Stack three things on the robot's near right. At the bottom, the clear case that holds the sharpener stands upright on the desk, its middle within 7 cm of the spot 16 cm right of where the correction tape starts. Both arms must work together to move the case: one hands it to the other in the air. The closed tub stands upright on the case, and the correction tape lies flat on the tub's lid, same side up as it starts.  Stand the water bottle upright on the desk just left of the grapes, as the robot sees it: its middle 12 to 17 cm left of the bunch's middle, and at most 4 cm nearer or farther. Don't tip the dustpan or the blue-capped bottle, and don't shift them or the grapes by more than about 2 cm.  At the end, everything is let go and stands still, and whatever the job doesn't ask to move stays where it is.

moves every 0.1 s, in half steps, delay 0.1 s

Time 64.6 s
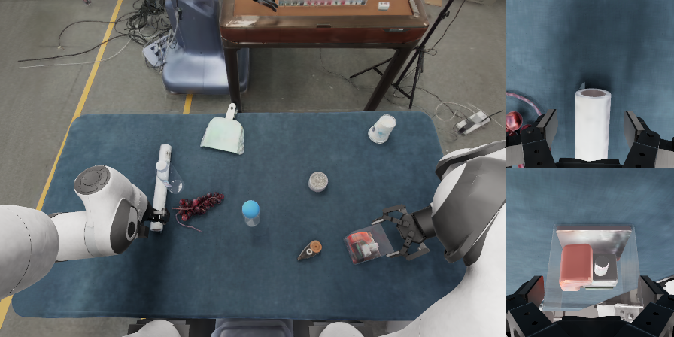C565 R584704284424562480526500403085e569569258 L415708300500600500400500497060e422555232

R529460507501498490500 L499530503
R513462507505498479500 L501524502
R484466504508500468500 L501516502
R470474499509500463500 L501512502
R465482494510500460500 L501506502502500499460
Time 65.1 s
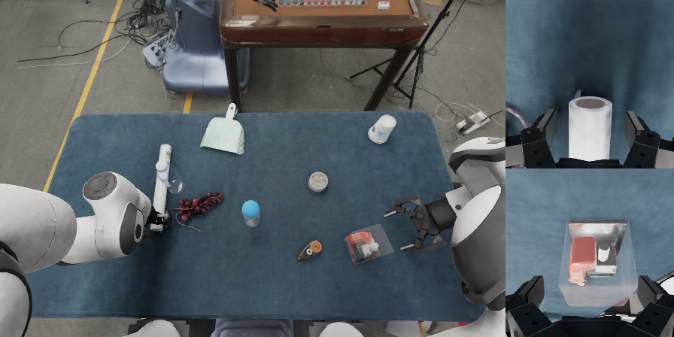C565 R588695287435574483526501403085e566562245 L414715300500600500400500497060e422557242

R466480496508500461500 L500502500502500499460
R470478499509500463500 L500500500500500500460
R471478498508500461500 L499500498500500500460
R470482499510500460500 L500500500500500500463
R469480497510500460500 L500500500500500500464
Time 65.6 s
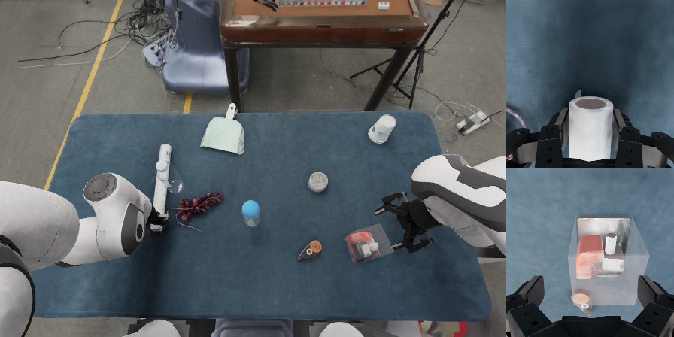C565 R580689288464593490527500404085e560554215 L414715301500600500400500498036e422558243

R471480498511500462500 L502500499500500500464
R476482497508500466500 L504500500500498500490
R483488498505502477500 L504500500
R487492498504502482500 L506500499500496500490
R493490499505500484500 L506500499500494500490
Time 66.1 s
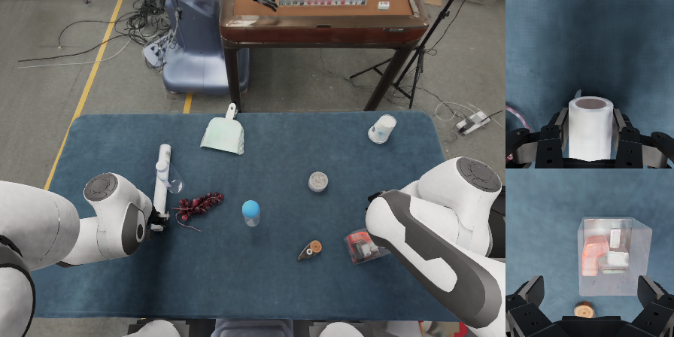C565 R574685288490599497526500404085e555555196 L415715301500600500400500496036e423558243

R488490500506500483500 L509500500
R489494497504500486500 L509500500500496500490
R496498497501500493500 L511500499500494500490
L512500500500492500490
L513500499500492500490
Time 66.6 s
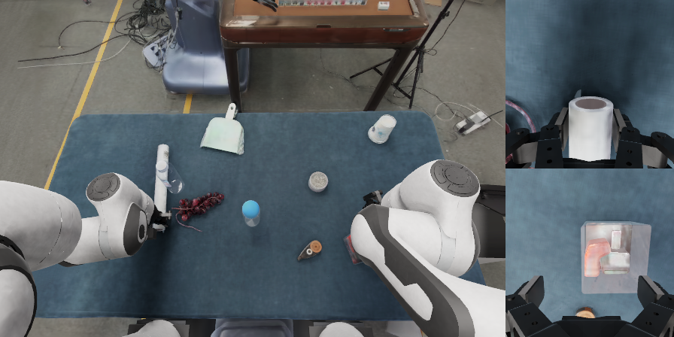C565 R572683288501600500527500404085e551556192 L416715301500600500400500491036e423557243

L512500500500492500490
L509500500
L505500502
L504500500
hold
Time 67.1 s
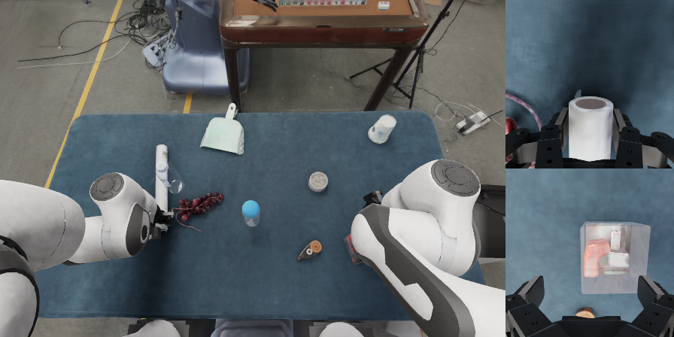C565 R572683288501600500527500404085e551556192 L418715301500600500401500487036e424557243

hold
hold
hold
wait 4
L500500500500498500516
L500500500500498500516
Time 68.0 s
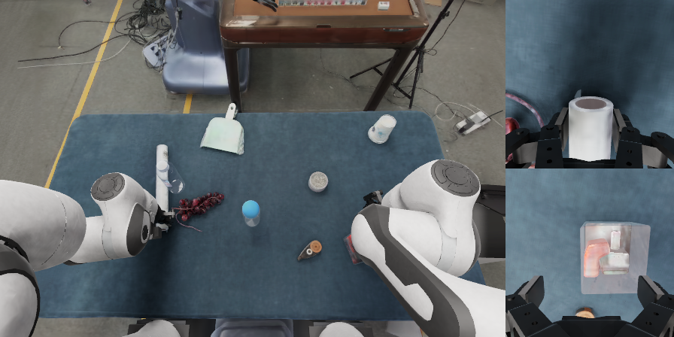C565 R572683288501600500527500404085e551556192 L418715301500600500401500487036e424557243

L500500500500500500516
L497498499500500500509
hold
hold
hold
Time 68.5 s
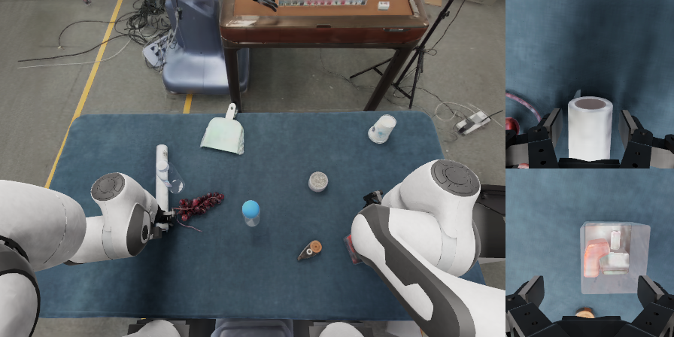C565 R572683288501600500527500404085e551556192 L418715301500600500401500487052e424557242

hold
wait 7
L500482500
L500464500
L500432504
L501416506
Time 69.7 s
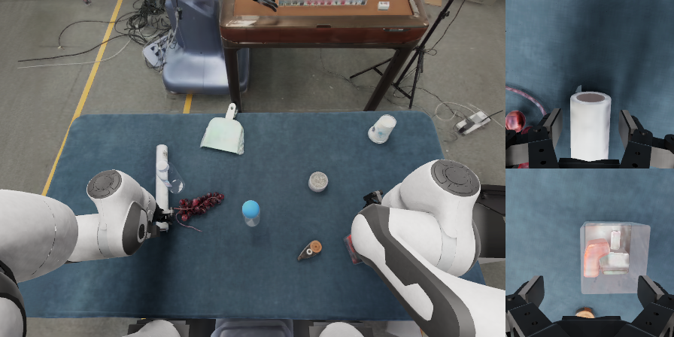C565 R572683288501600500527500404085e551556192 L418710301500600501401500487052e423556236

L504406516
L505406522
L508410527
L509410529
L509410529
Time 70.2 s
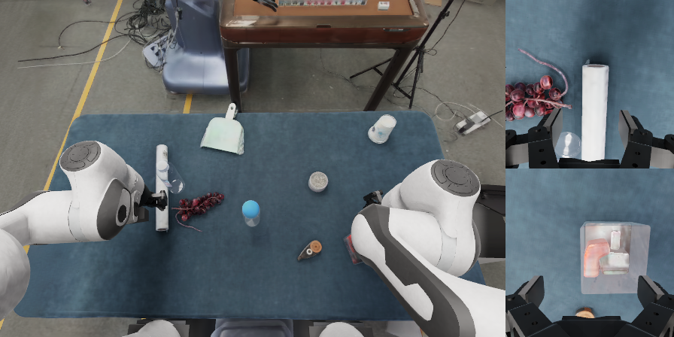C565 R572683288501600500527500404085e551556192 L420684307500600501401500487052e423553212

L510410531
L514422538
L516434546
L519458556497500499513
L518474558497500499513
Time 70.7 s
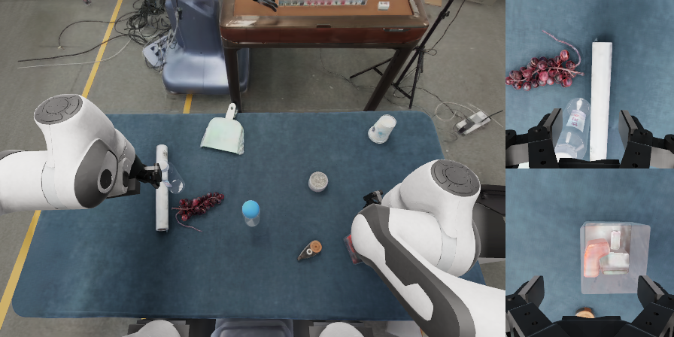C565 R572683288501600500527500404085e551556192 L422666316500600501401500487053e423553206

L512492539497498499510
L511498533
L511500533
L514500542
L512504534
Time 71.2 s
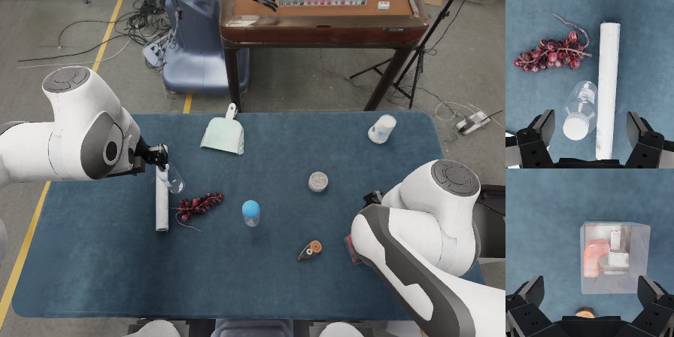C565 R572683288501600500527500404085e551556192 L425663327500600500401500487065e424553216

L508502523
L506502519
L508502518
L508504518
L507504517
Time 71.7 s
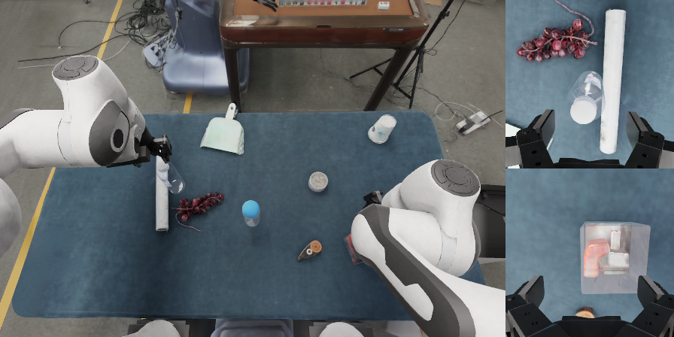C565 R572683288501600500527500404085e551556192 L426664331500600500401500486065e424553221

L508504518
L509504516
L508502510
L505502504
hold
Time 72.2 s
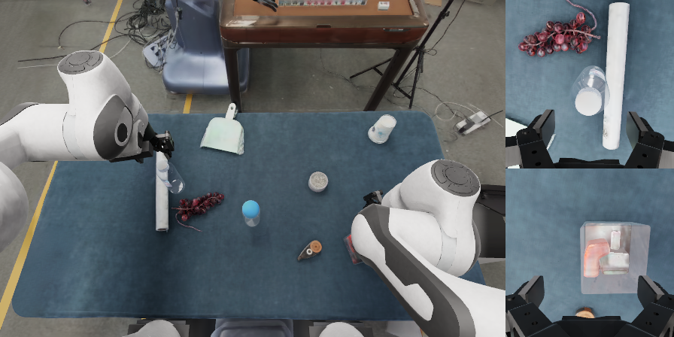C565 R572683288501600500527500404085e551556192 L426664334500600500401500486065e424553224

hold
hold
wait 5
L500518500
L500534500
L500530500
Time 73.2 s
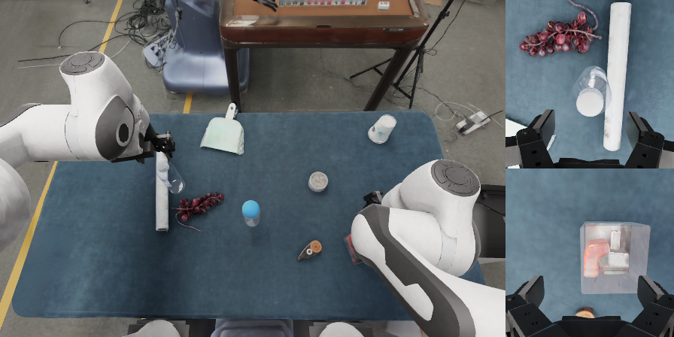C565 R572683288501600500527500404085e551556192 L427666334500600499401500486065e424553225

L502526499
L501518497
L501526497
L500520500
L500512500
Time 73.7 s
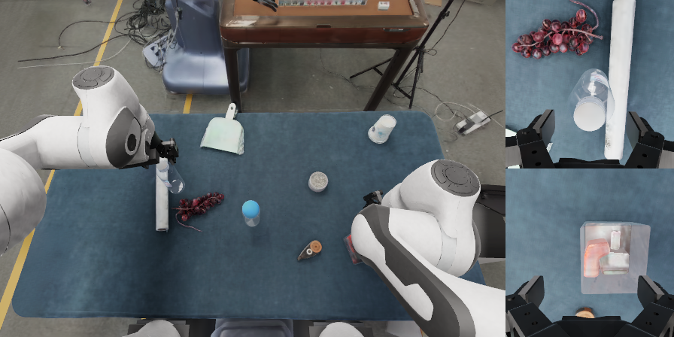C565 R572683288501600500527500404085e551556192 L427673334500600499401500486065e425554229

L501510497
L501516497
L500516500
L500512500
L500510500
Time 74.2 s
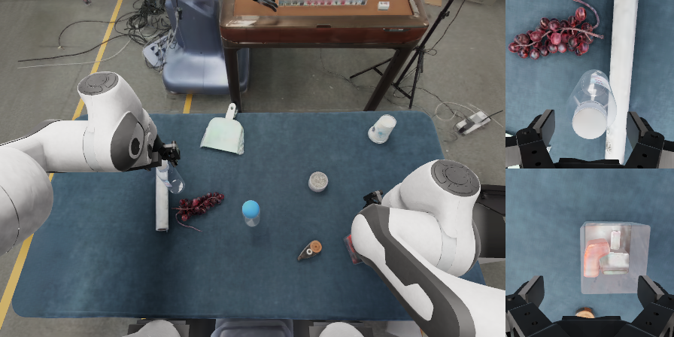C565 R572683288501600500527500404085e551556192 L427676334500600499401500486065e425554231

L501506497502502499460
L502506499502502499460
L499502498500500500460
L499500498500500500460
L499498498500500500460
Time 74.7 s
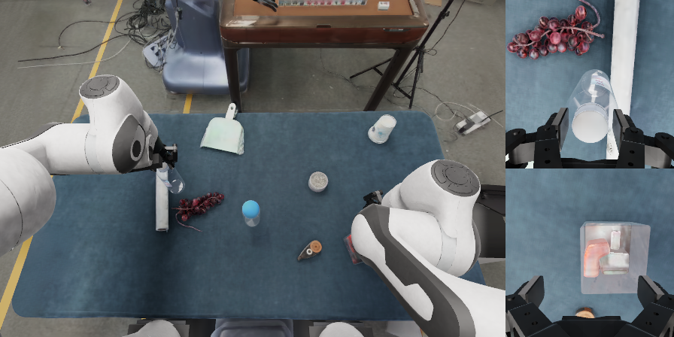C565 R572683288501600500527500404085e551556192 L427677334501600500401501486036e425554231

L499500498500500500469
L501500497500500500470
L501500497500500500470
L504486498500500500470
L506470499
L507442501
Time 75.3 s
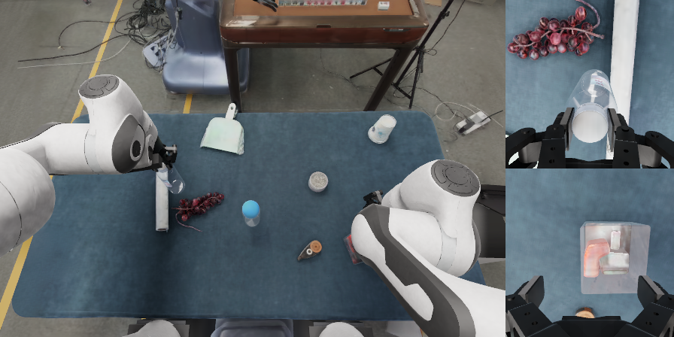C565 R572683288501600500527500404085e551556192 L427677333501600500401501487030e425554230

L502424504
L498430501
L496444502
L496474502
L497488504
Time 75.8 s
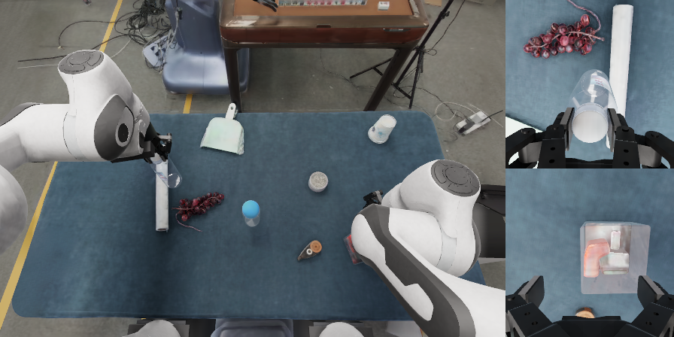C565 R572683288501600500527500404085e551556192 L428662333501600500401501487030e424553223

hold
L497498504
L497496504
L497496504
L499496503
hold
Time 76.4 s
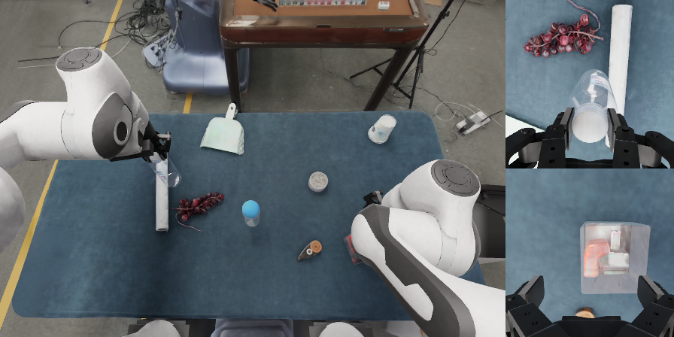C565 R572683288501600500527500404085e552555193 L428662333501600500401501486030e424553222

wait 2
R493506516500498500500 L487500484
R484510529500494500500 L473500472
R475518550500490500500 L458500452
R470522558500490500500 L452498446
R469522560501490502500 L453500444
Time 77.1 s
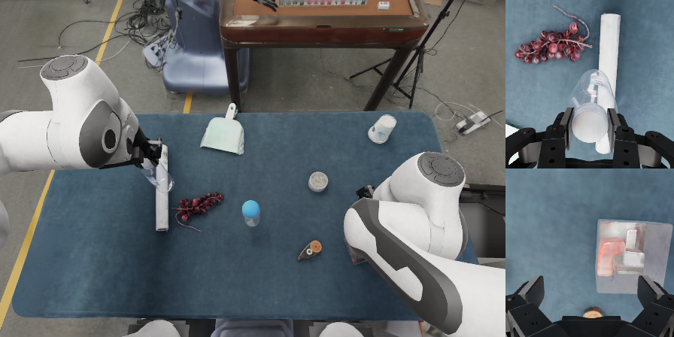C565 R568685294501600500531500405085e553554200 L422662327500600500401500486030e423553217

R470522558501490502500 L453500444
R471522559501488502500 L454500445
R468522559498488501500 L454500445
R468522559498490501500 L455504447
R469520560500490500500 L455508447
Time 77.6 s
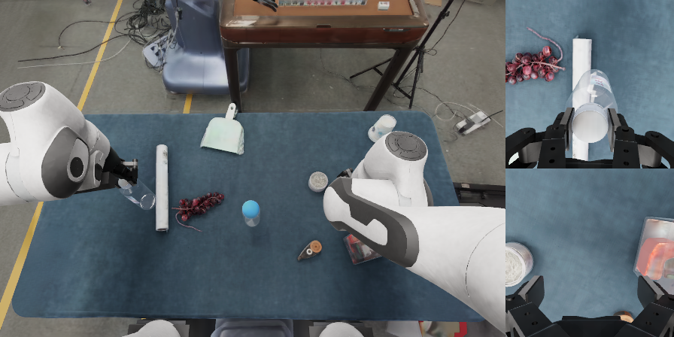C565 R561691309501600500541500409085e553553220 L410662314500600500401500486030e422554204

R471522559501490502500 L473530463
R467524557500488500500 L491550480
R468524559498488501500 L507560496
R470522558500490500500 L508552502
R481514536 L505524504
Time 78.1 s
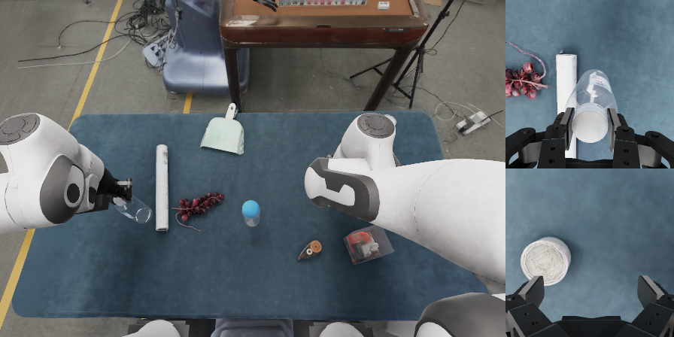C565 R553696323501600500550500413085e550556235 L405671307500600500401500486030e422554202

R486512528501494502500 L504516503
R485510527499494503500 L504514503
R480514534499494503500 L505518502
R483516528 L505514502
R489514517500496500500 L505508502
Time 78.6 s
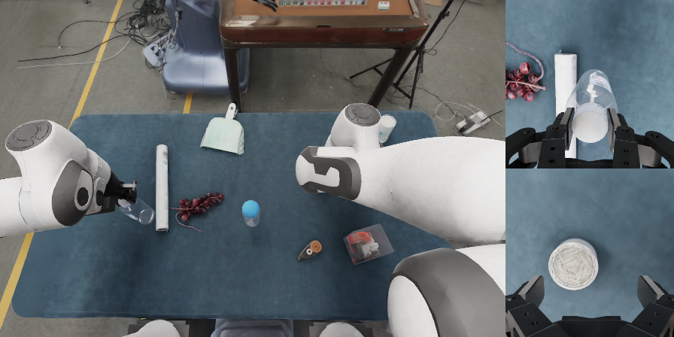C565 R549699331501600500554500416085e549559244 L406676307500600500401500486030e421553205

R493512513 L503506501
R493514513 L503506501
R492516511 L503506501
R492514511500498500500 L503504501
R492514511 L503506501
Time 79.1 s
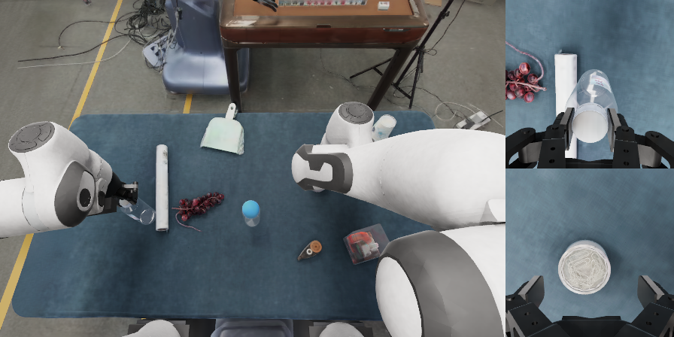C565 R547701333501600500556500417085e548560248 L406677307500600500401500486030e421553206

R496510509 L503506501
R498506505 L503506501
L503504501
L503502501
hold
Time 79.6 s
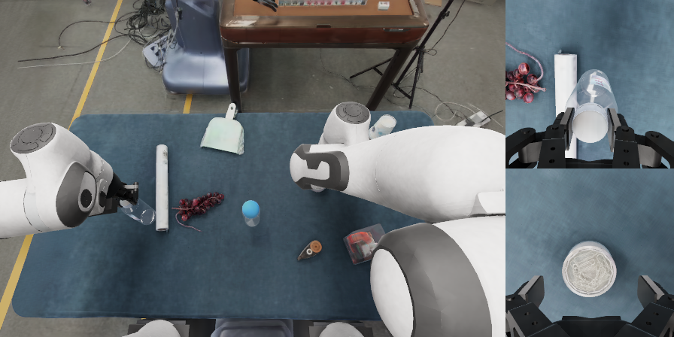C565 R547702334501600500556500417085e547561249 L406677307500600500401500486030e421553207

hold
hold
hold
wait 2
R500514500 L504502500
R500528500 L507502501
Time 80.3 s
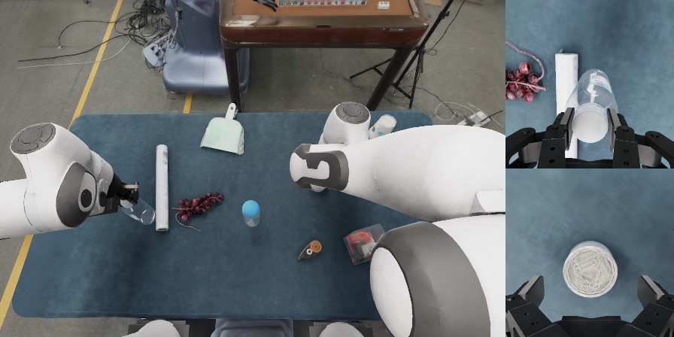C565 R547703335501600500556500417085e547562250 L406677307500600500401500486030e421553207

R500542500 L506502499
R499540503 L504502500
R499524503 L504502498
R499516503 L504504498
R500514500 L504504498
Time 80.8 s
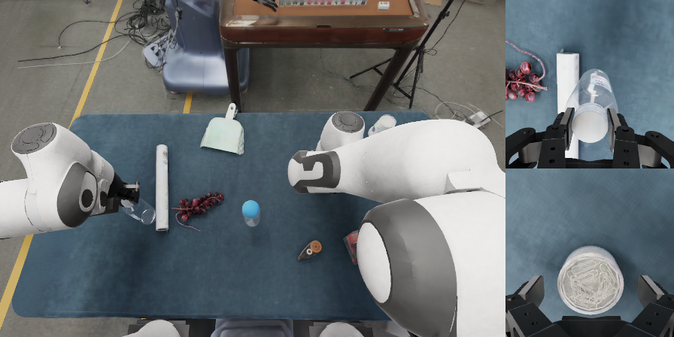C565 R547711335501600500556500417085e547565256 L407677307500600500401501487030e421553207

R500518500499498503500 L504504498
R500514500 L502504499
R501510502 L502504499
R499510503 L502504499
R498512501 L502504499
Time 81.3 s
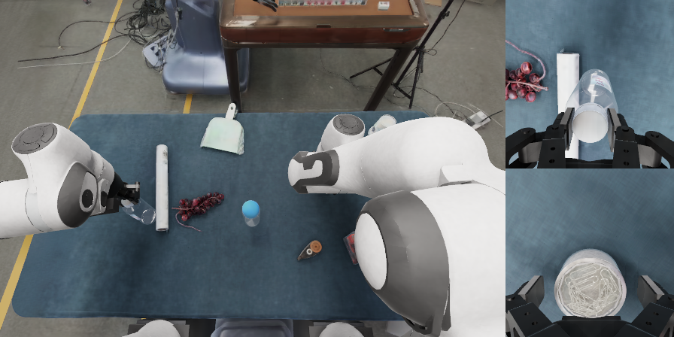C565 R547714335500600500557500418085e547566258 L407677307500600500401500486030e421553207

R500510500 L502504499500500500540
R500506500 L502504499500500500540
R500504500500500500460 L502504499500500500540
R500504500500500500460 L498500501498500501531
R500502500500500500460 L496498500498500501522
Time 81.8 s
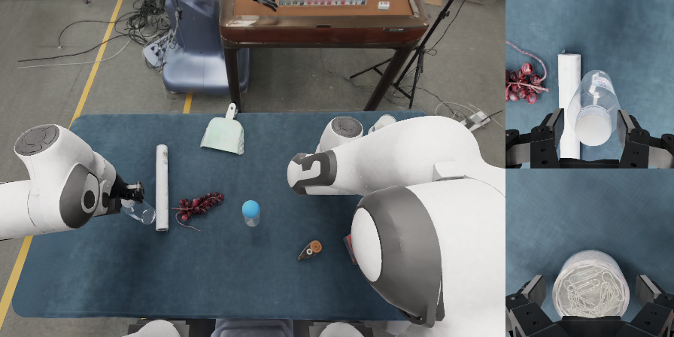C565 R547716335500600500557500418077e547567260 L407678307501600500401501487053e421553207

R500500500500500500460 L497498499498500501512
R500500500500500500460
R500500500500500500460
R500500500500500500460
R500500500500500500460
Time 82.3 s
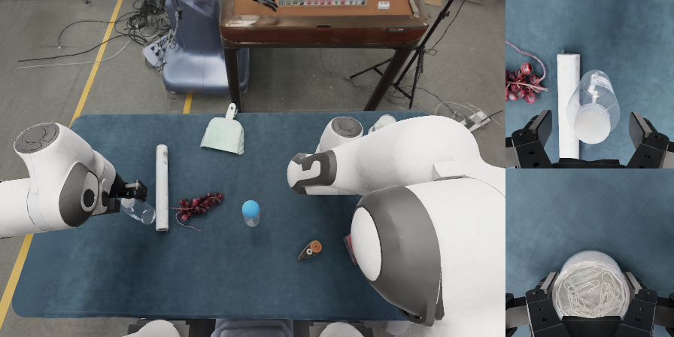C565 R547717335500600500557500418057e547567260 L407678307500600500401500486069e421553207

R502484499 L500482500
R501468497 L500466500
R510440481 L500434500500500500515
R517426465 L499418498500500500515
R529424450 L501408497500500500512
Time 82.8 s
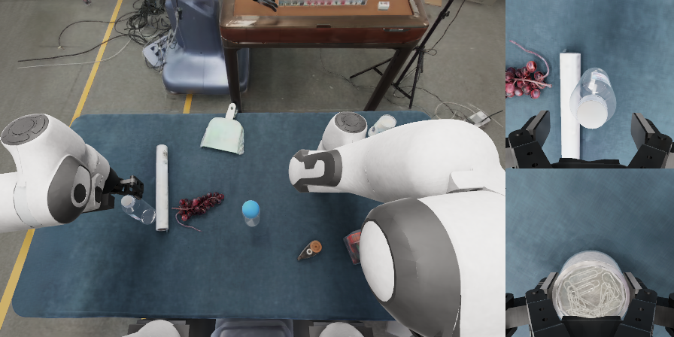C565 R547709333499600500557501418057e548564254 L407669308500600500401500487078e421554202

R529428445 L501410497
R530432442 L502430499
R529432445 L500444500
R520452462 L502474499
R512476480 L502492499
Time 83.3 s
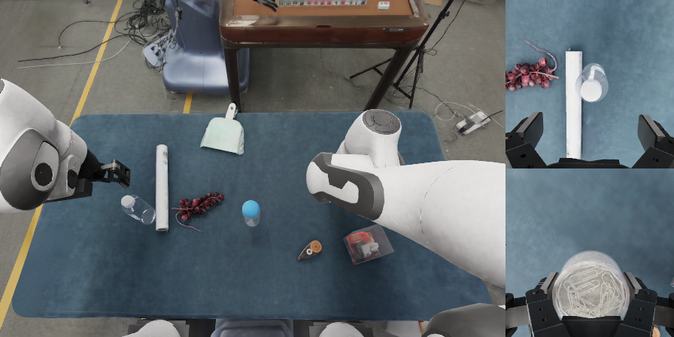C565 R554691321499600500557501418057e551555232 L407651307500600500401500486085e422556192

R504494491 L504504500
R506492490 L503502501
R508486489
R508484486
R506490490
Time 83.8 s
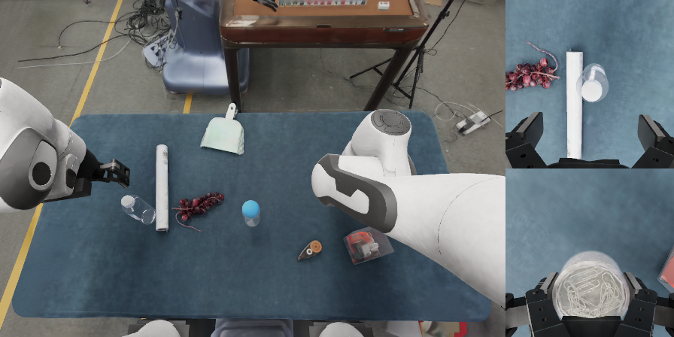C565 R556688318499600500557501418057e551554226 L407650307500600500401500486085e422556192

R503496494
R504498498
hold
hold
hold
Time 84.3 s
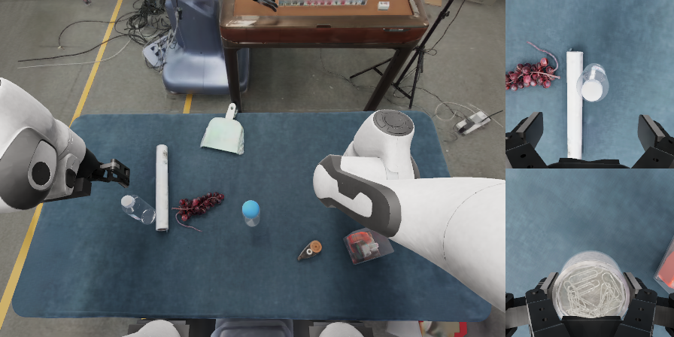C565 R556688317499600500557500418057e552553224 L407650307500600500401500486085e422556192

hold
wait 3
R507500484
R515500469
R525500450
R531500444
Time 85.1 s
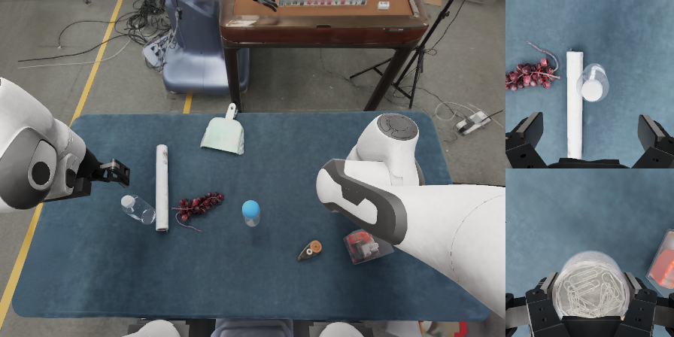C565 R559687312500600499557500418057e552553220 L407650307500600500401500486085e422556192

R534502442
R533502443
R530502442
R530502442
R532502441
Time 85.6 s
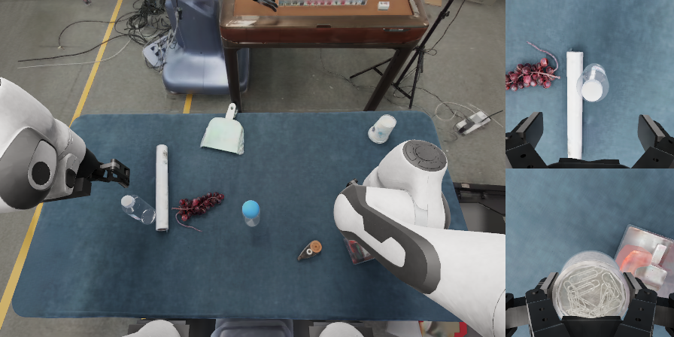C565 R566688299500600499557500418057e553553208 L407650307500600500401500486085e422556192

R533500443
R520500466
R519500472
R517502472
R519502469
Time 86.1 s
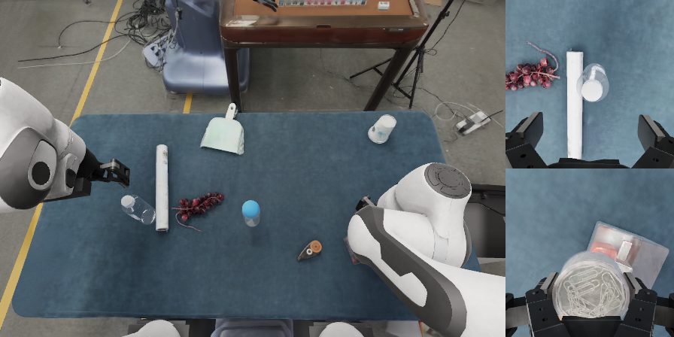C565 R572688288500600500557500418057e553554197 L407650307500600500401500486085e422556192

R513506474
R508510482
R511512483
R509508491
R505508497
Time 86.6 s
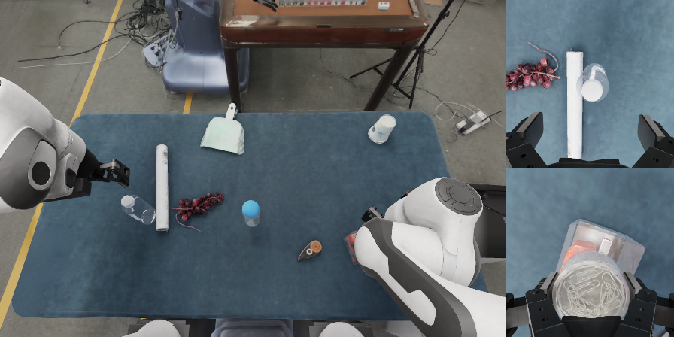C565 R575690282499600499557500418057e552555193 L407650307500600500401500486085e422556192

R502512499
R504518498
R504514498
R503510501
R503508501
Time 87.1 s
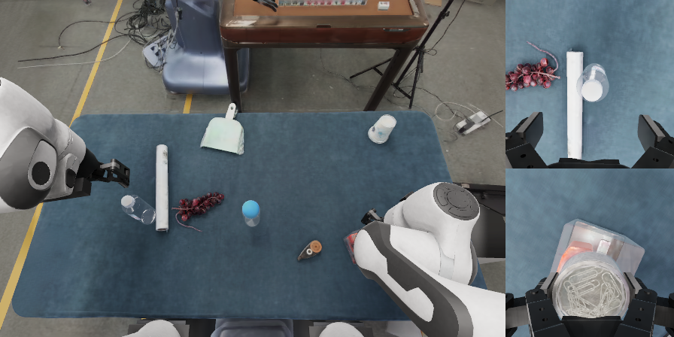C565 R575692282499600500557500418057e552555195 L407650307500600500401500486085e422556192

R503508501502500499523
R503508501502500499523
R503504501500500500523
R503502501500500500516
R503502501500500500507
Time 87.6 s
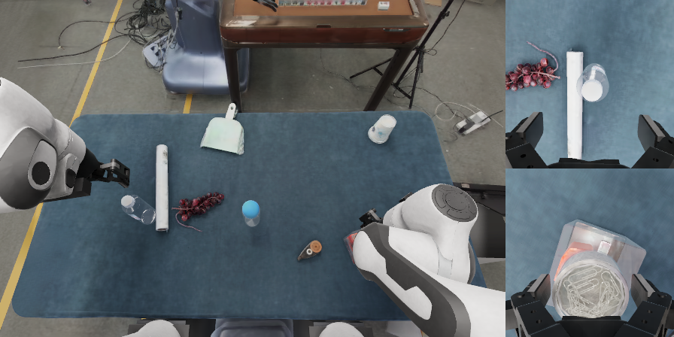C565 R575693282500600500557500418080e552554197 L407650307500600500401500486085e422556192

hold
hold
hold
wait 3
R498480501
R498460501
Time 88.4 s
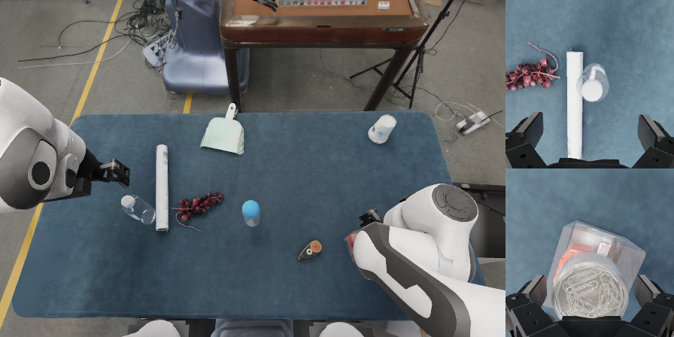C565 R575693282500600500557500418080e552555194 L407650307500600500401500486085e422556192

R486438499
R473432497
R448460497
R431486499
R423510497497500499500
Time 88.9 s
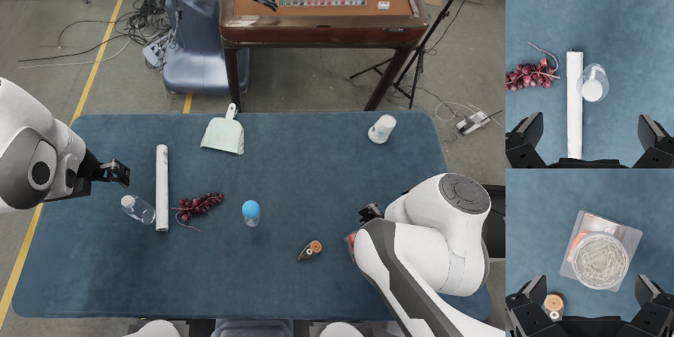C565 R569681282500600500557500418080e550559181 L407650307500600500401500486085e422556192

R426508498
R432516501
R434526500500502500500
R442544498500502500480e631500560
R449548498502502499480e662520566
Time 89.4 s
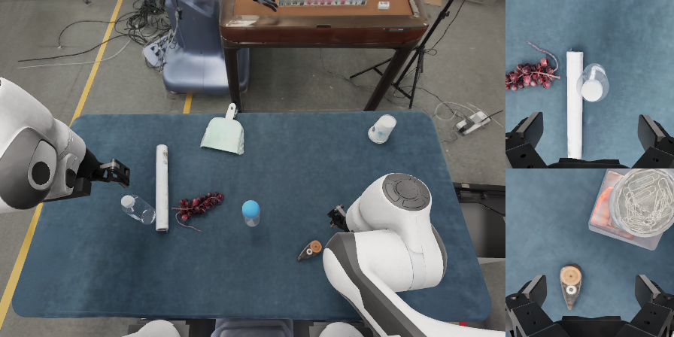C565 R552686282500600497557498418079e561559185 L407650307500600500401500486085e422556192

R467534498503500501483e621522545
R467538498500500500493e566506557
R473534501
R481532503
R483524502
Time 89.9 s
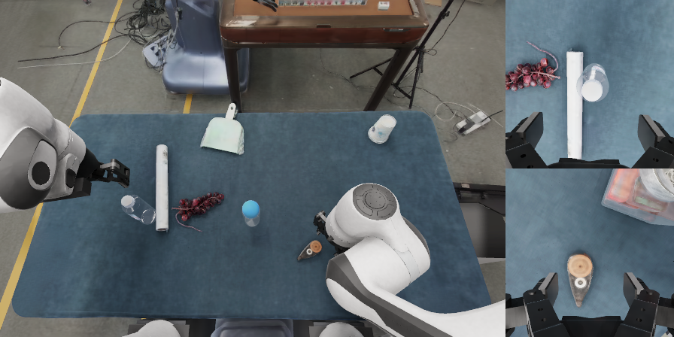C565 R544695281500600498557498418060e580560198 L407650307500600500401500486085e422556192

R485516502
R489514501
R492516502
R491514500
R489512501e499498523
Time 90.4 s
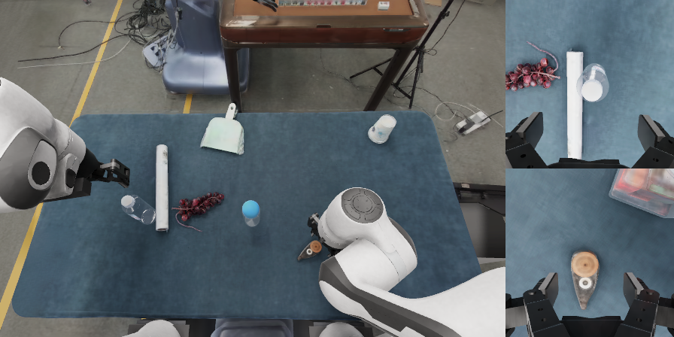C565 R541700281500600498557498418060e575557207 L407650307500600500401500486085e422556192

R489510501e499498523
R492512502
R496506502
hold
hold
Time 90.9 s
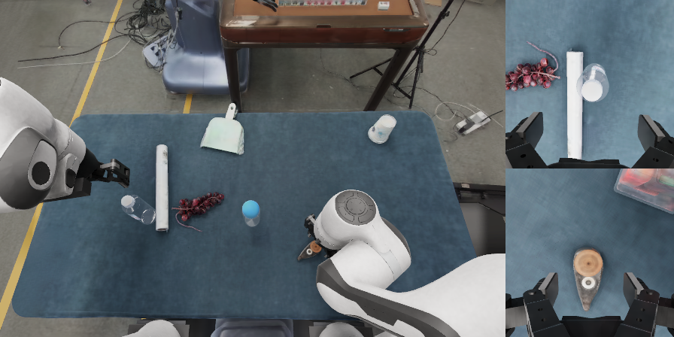C565 R539702281501600498557498418060e573556212 L407650307500600500401500486085e422556192

hold
R498518501
R497536499
R498532501
R497526504
R497520504
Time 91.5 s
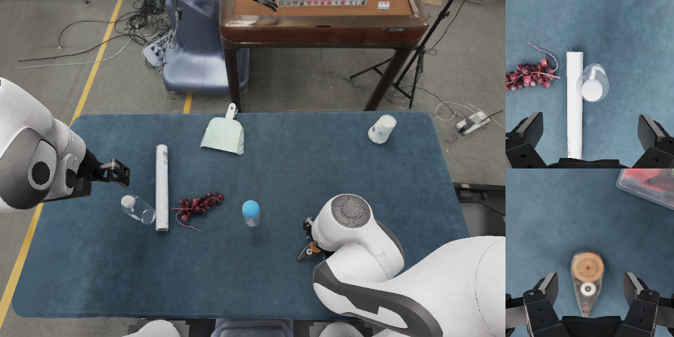C565 R539708281501600498557498418060e566555221 L407650307500600500401500486085e422556192

R501528502
R498522501
R498514501
R501512502
R500516500
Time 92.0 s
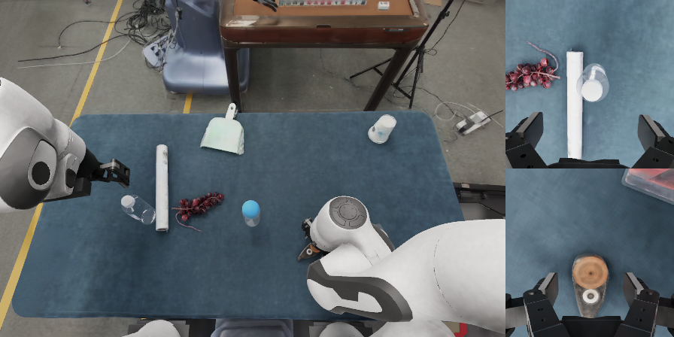C565 R539712281500600498556498417060e559555228 L407650307500600500401500486085e422556192

R498516501
R498514501
R500512500
R500510500500500500460
R500506500502500499460
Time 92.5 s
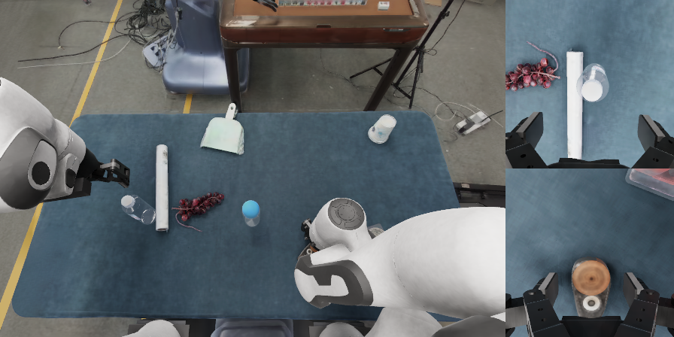C565 R538715281500600497556498417058e551555233 L407650307500600500401500486085e422556192

R503502501502500499460
R503500501501500502460
R500500500501500502463
R499500498500500500465
R499500498502500499465
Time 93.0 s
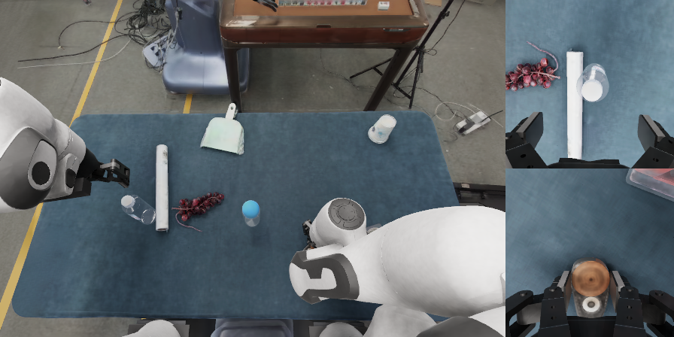C565 R538716282500600497556498417035e549555233 L407650307500600500401500486085e422556192

R502500499502500499465
hold
hold
hold
R500480500
